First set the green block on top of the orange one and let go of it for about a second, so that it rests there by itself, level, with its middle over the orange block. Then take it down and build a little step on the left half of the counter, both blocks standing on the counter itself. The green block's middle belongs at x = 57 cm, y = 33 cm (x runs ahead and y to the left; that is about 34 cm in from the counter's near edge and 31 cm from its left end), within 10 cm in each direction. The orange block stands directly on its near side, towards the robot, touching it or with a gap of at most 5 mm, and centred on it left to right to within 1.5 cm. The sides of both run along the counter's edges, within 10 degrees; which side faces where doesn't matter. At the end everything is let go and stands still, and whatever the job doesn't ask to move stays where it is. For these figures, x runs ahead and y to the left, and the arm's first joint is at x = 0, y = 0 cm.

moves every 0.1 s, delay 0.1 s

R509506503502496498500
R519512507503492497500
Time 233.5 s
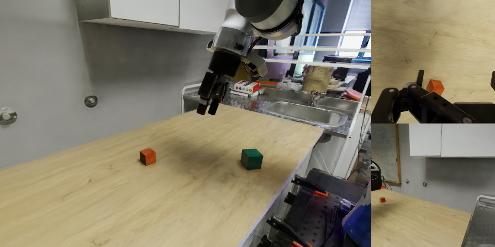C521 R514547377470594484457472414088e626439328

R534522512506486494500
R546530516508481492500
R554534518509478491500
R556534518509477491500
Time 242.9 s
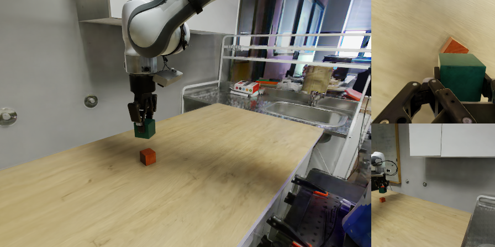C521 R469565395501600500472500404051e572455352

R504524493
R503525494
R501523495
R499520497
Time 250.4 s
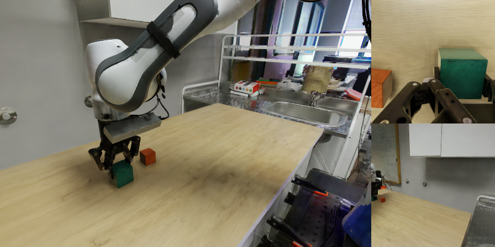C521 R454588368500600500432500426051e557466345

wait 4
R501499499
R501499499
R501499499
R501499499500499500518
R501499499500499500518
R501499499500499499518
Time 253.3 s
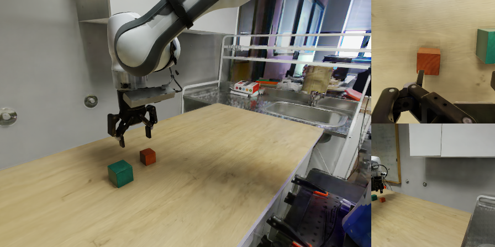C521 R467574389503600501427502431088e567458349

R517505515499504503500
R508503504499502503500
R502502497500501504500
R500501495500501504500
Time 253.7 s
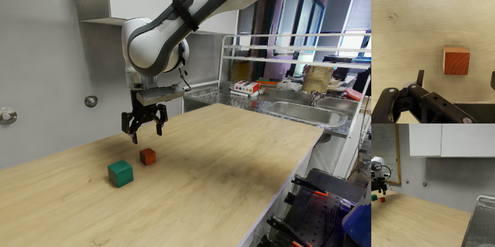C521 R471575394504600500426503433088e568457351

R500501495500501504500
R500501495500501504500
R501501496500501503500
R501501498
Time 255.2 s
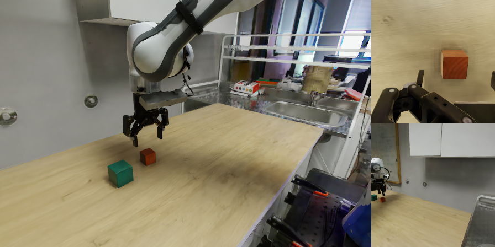C521 R471579392500600500425500434088e568457350

R492535503
R492528503
R491522503
R491514503500499500460
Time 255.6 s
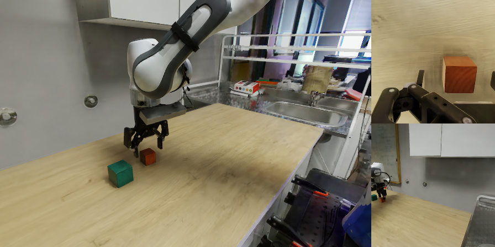C521 R471588392500600500425500434088e565460351

R491509503500499500460
R491506503499500500460
R491505503499500500460
R492505503500500500460
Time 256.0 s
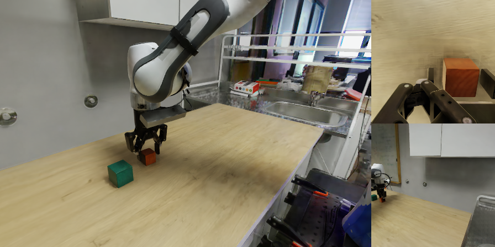C521 R471589392500600500425500434055e564461352

R493505503500500499460
R495505503500500499460
R498504502500500499460
R501504500499500499460
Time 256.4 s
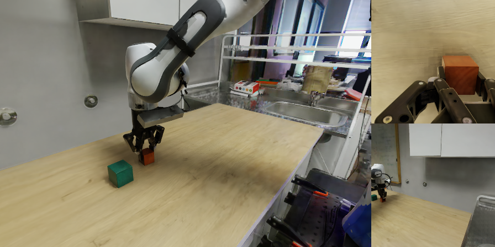C521 R468589393499600501425500433040e563462352

R503504500499500498460
R503504500
R503504500
R503504500
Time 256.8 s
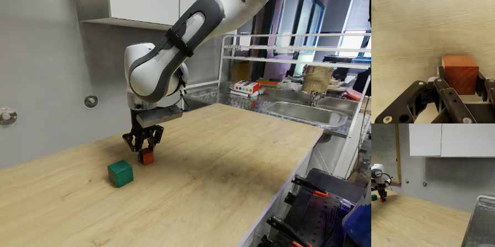C521 R468589393500600500425500433040e562463352

R503504500
R503494499
R504485498
R514474487500499500490
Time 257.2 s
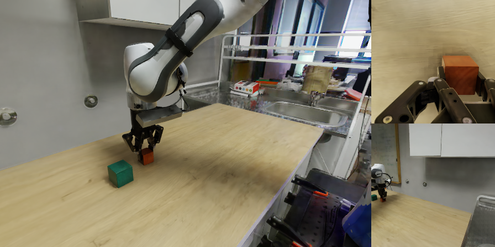C521 R468589393500600500425500433040e563462352

R523464476500498500490
R535466461500496501490
R546470449500496501490
R544479438501496501490
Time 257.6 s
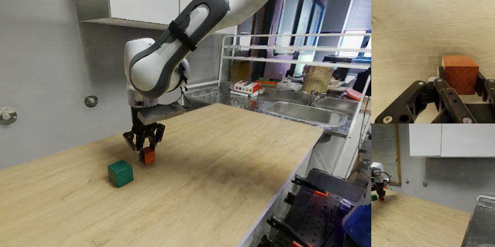C521 R472585387502600499427500432040e566459349

R536485433502496502490
R512490435502497503490
R492492440503497503490
R481492455503498503490
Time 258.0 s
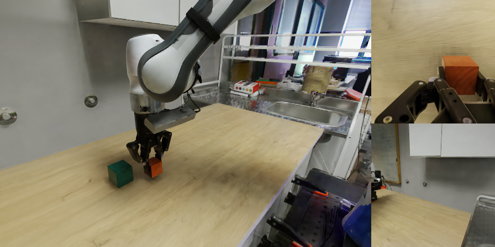C521 R477585367503600497431500428040e570454344

R477492467503499503490
R481493484503500503490
R487493495503501503490
R492493501503502502490
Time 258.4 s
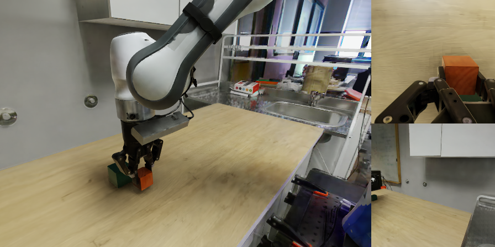C521 R472585358502600498433500426040e569454341

R495492502503502502490
R496491502503502502490
R497491502503502502490
R497491501502501502490
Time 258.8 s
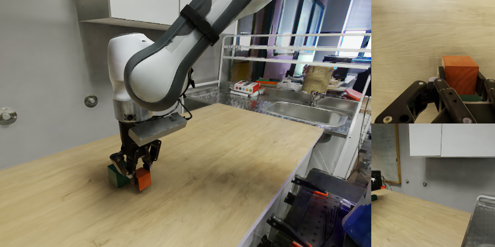C521 R471585359502600499432501426040e568455341

R499492499
R500494498
R502495498
R503497498
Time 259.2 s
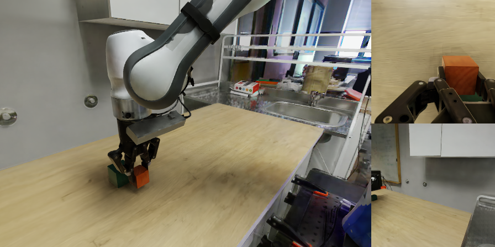C521 R470584359501600500432500427040e569455341

R504499499
R505501499
R504502499
R503501500
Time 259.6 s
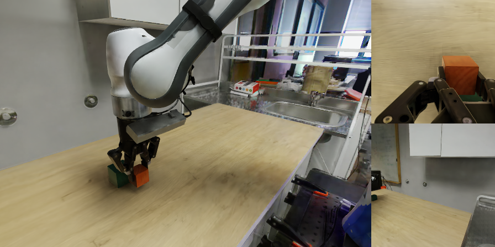C521 R471583359501600500432500427040e569454341

hold
hold
hold
hold
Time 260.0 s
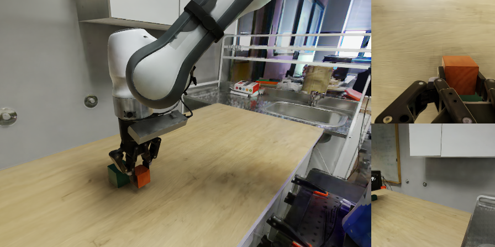C521 R471583359500600500432500427040e569454341

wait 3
R494506500
R489510499
R486512499
R483514499
R481515500
R480515500
R480514501
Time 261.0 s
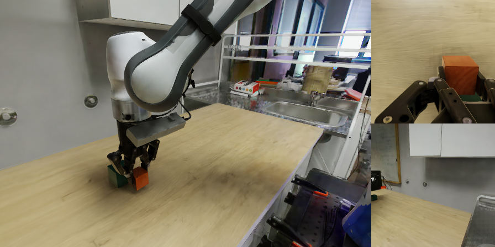C521 R469585358500600500432500427040e568455341

R480513502
R480511504
R481510504
R484509504
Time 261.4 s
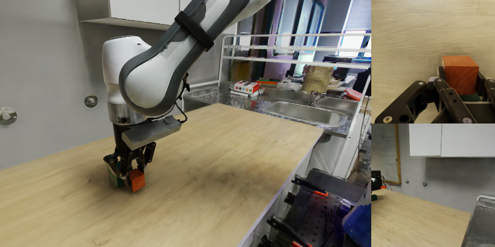C521 R466587359500600500432500427040e565457341

R487508503
R490507503
R491507503
R493506502
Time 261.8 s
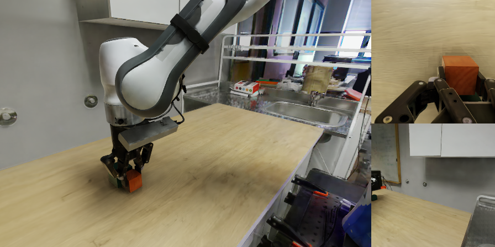C521 R465588359499600500432500427040e564459342

R495505502
R498502501
hold
R503499501
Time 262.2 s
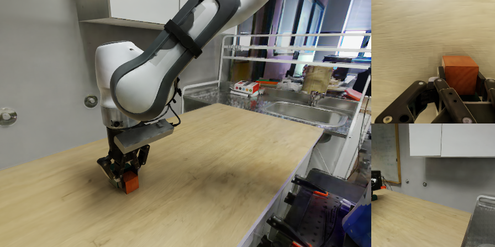C521 R463589360500600500432500427040e562460342

R503499500
R503499500
R503499500
R502499500
R502499500
R502499500
R502499500
R502499500500501500518
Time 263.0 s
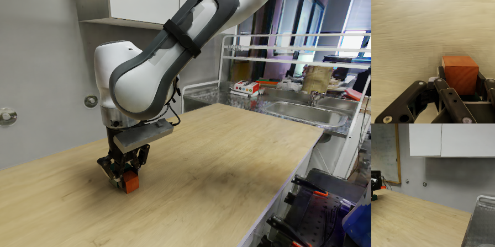C521 R463589360500600500432500427040e562460342

R502499500500501500518
R502499500500501500518
R501499499500500500512
R501499498
